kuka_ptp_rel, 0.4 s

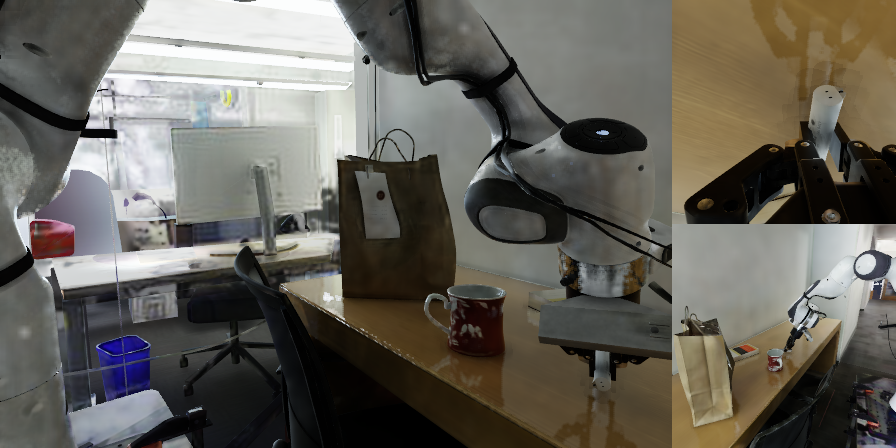R joints -25 34 3 -111 57 159 -98, 648 -240 29, 47 16 -87, -37 93 -3, 19. Camera 34 -491 297, 58 80 -12, 81 -59 -3

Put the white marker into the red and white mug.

PTP_REL {A1 12.43, A2 -7.08, A3 -12.53, A4 3.27, A5 -28.50, A6 -14.51, A7 24.35}
GRIP(0.1)
